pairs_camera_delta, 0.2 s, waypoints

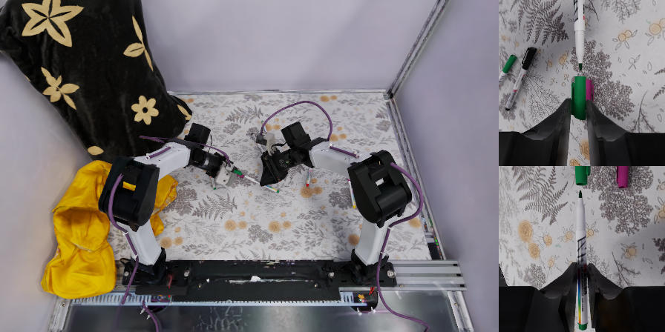R 46 49 1004, -76 33 56, 42 -42 81, 9. L -54 16 1026, 80 33 51, -42 90 7, 13. Camera 972, -2 -50 -87

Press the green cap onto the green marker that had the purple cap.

R: position x=+0 y=+0 z=+0 grip=-9 | L: position x=+15 y=+10 z=-6 rotation rx=+0.0 ry=+1.2 rz=+2.1 grip=-13
